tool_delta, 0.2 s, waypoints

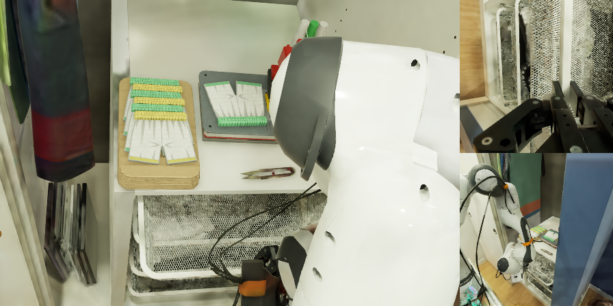R 243 952 384, -24 82 51, -11 -55 83, 14. Camera 885, 17 81 57, 98 -20 0

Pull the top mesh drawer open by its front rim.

R502494499501501501520
